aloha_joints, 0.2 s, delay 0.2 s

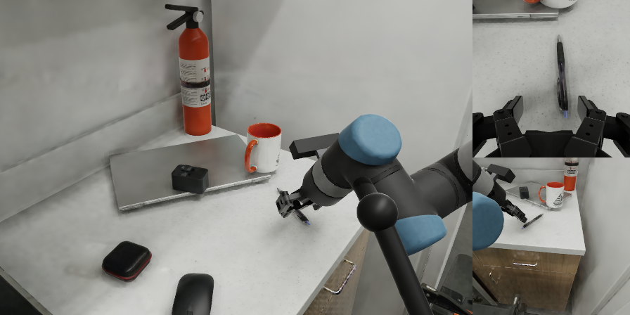R joints -197 -88 144 -180 -97 12, 466 -33 51, 49 -28 -83, -51 -86 -1, 62. Camera 165 543 549, 54 -67 -51, -78 -63 0
[-3.436, -1.529, 2.507, -3.134, -1.694, 0.203, 0.74]

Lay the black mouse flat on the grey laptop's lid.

[-3.090, -1.513, 2.147, -2.420, -1.743, 0.796, 1.00]
